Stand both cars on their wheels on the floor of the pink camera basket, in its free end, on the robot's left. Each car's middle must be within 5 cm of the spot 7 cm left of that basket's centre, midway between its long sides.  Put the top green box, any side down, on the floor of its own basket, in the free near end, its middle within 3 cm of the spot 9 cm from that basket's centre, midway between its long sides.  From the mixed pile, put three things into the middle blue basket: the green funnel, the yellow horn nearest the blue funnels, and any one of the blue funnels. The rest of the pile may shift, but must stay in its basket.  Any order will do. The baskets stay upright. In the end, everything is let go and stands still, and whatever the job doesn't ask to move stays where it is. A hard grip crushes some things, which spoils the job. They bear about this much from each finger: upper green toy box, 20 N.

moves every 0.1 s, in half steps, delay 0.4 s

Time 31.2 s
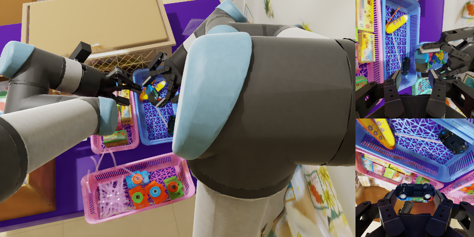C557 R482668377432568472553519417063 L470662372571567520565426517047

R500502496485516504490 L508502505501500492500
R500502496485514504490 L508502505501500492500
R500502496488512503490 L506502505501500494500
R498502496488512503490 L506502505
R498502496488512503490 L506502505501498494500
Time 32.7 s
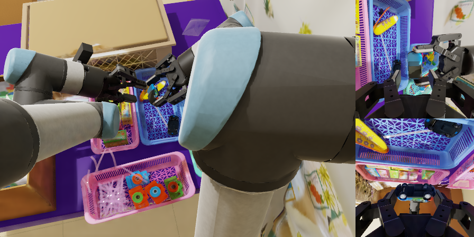C557 R482667377423559477531503405063 L474661375578559522557419516047

R498502496
hold
hold
hold
hold
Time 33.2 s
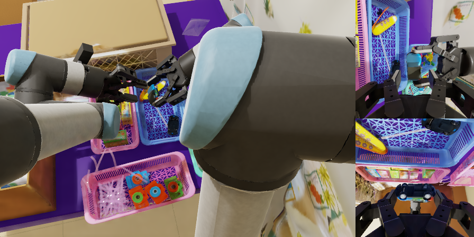C557 R482667377421558478528500404063 L475661375578558522556419516047

hold
R469474493
R437448485
R439450485
R451460489
R468474495
R482484498
R492492501
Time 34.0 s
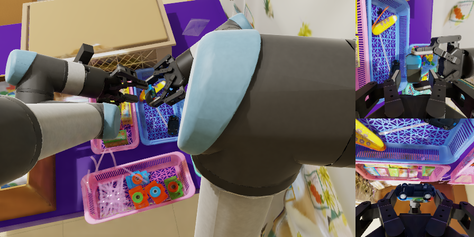C557 R479665376421557477527500404063 L475662375578558522556418516047

hold
R504502502
R506504503
R506504503
R506506503
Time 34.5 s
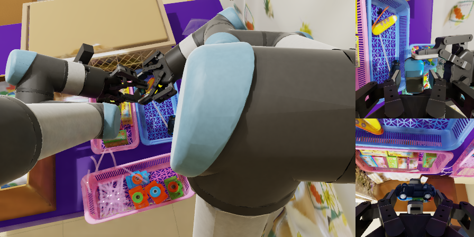C557 R473660375421557477528500404063 L475662375578558522556419516047

R506506501
R504506500
R502504500
hold
hold
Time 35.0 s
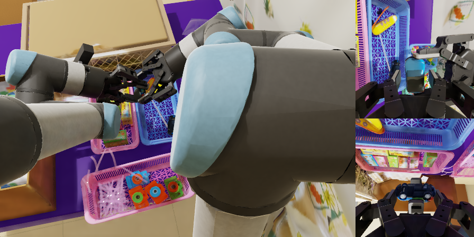C557 R473660375421558478528500404063 L475662375578558522556419516047

hold
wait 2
L500500500500500498467
L500500500500500498467
L500500500500500498467
hold
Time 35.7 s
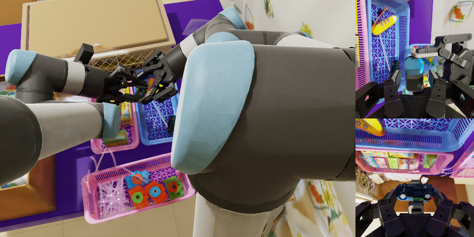C557 R474661375421558477528500404063 L475662375578558522556419516047

L498502500500500500477
L498502500500500500485
L498502500500500500485
L498502500500500500485
hold
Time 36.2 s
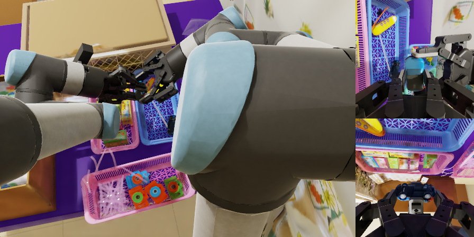C557 R474660375421558478527500404063 L475662375579558522555418516030

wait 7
R500500498500500500515
R500500498500500500515
R500500498500500500515
R500500498500500500515
R500500498500500500515
hold
hold
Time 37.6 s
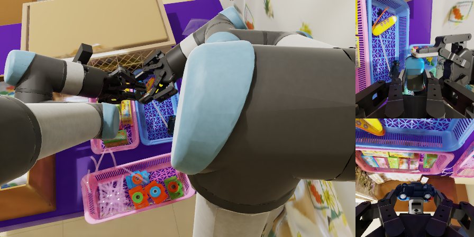C557 R474660375421557478527500404063 L474661375579557522555418516030

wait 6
R516486504 L485484494
R531472509 L465466488
R547460513 L449450485
R556450518 L438436481
R547458515 L449446487
R533470512 L465458490
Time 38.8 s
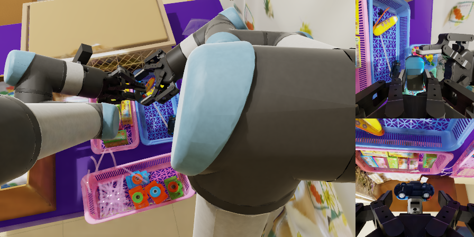C557 R474660375421557477527500404077 L474662375579558522555418516030

R519480508 L478472496
R511488507 L490482499
R506494505 L494488499
R504496504 L498490500
R504496504 L500492500
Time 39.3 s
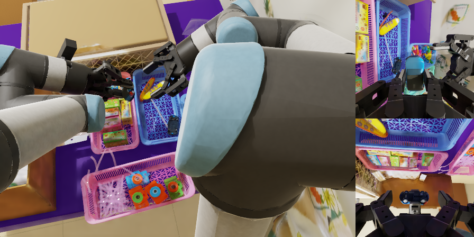C557 R481655376421557477528500404077 L466655373578558522556418516030

R502498504 L500494502
L500496502
hold
hold
hold
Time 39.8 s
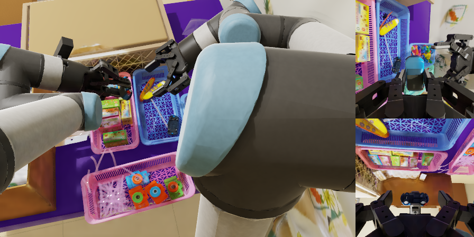C557 R482654377421557477527500404077 L465654372579558522555418516030

hold
L505506494498500502490
L514514477491500509490
L527528451484500518490
L539544418475500531490
L545560382467502545490
L538576349464502556490
L523588321462502568490
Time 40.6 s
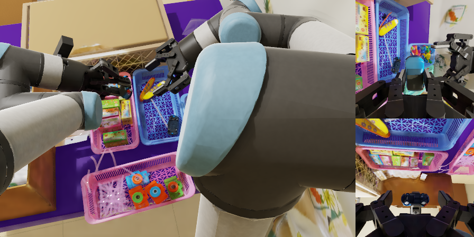C557 R482653377421558478527500404077 L466654372578559522556419516030

L501596303464502577490
L474598296469502583490
L445596301477504586490
L421590317485506585490
L407580339491506582490
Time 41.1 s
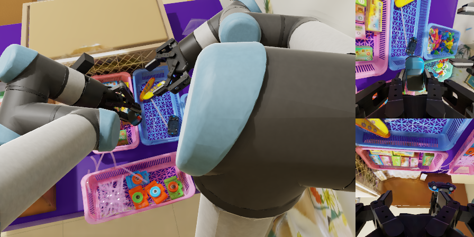C557 R482653378421558478527500404077 L472662355562578511573438528029

L404568367496508572490
L410554398502506561490
L429540428503506545490
L451528454503504530490
L471518473502502518490
